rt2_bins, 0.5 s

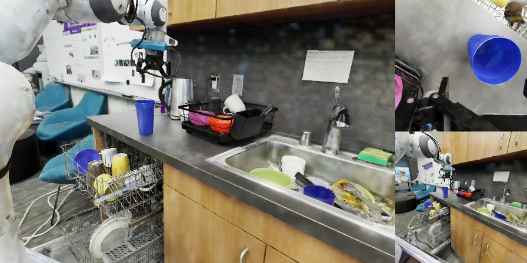R 737 123 226, -2 8 -100, -13 99 8, 88. Camera -154 -398 318, 91 31 -28, 34 -94 3

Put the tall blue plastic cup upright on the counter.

1 128 128 128 128 128 128 0
